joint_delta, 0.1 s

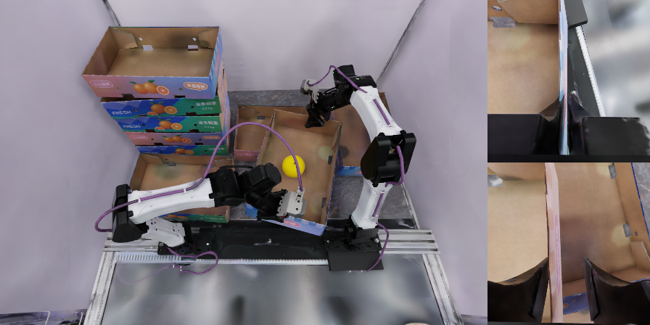R joints 5 113 109 -65 -40 -56, 421 -175 206, 20 68 -70, 94 -34 -6, 46. L joints -75 75 68 -40 24 22, 32 -37 229, -24 -71 -66, -95 30 3, 3. Camera -180 47 955, 49 3 -87, -1 -100 -5

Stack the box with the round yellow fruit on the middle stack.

R509483476526476497501 L500504502499500500497
